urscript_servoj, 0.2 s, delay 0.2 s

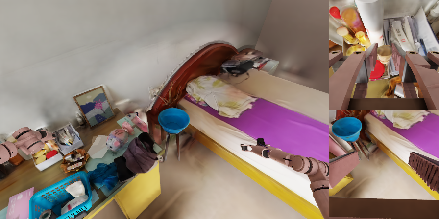R joints -101 83 116 -96 31 45 -15, 577 -459 142, 73 0 -68, 0 -100 0, 81. L joints -100 -62 111 -66 -2 47 -72, 636 680 138, 52 34 -79, 55 -84 0, 24. Torso joints 270. Base. Camera 58 -1 869, 75 1 -66, -1 -100 -1
servoj([-1.7695, 1.4470, 2.0167, -1.6832, 0.5455, 0.7828, -0.2612]) # right
rq_move(0) # right
servoj([-1.7524, -1.0809, 1.9381, -1.1530, -0.0329, 0.8232, -1.2529]) # left
rq_move(181) # left
set_torso([0.270])
set_base([0.000, 0.000, 0.0000])

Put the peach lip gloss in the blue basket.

servoj([-1.6984, -0.9398, 1.8744, -1.5169, -0.1659, 1.1188, -1.2280]) # left
rq_move(255) # left
set_base([0.000, 0.000, -0.0009])
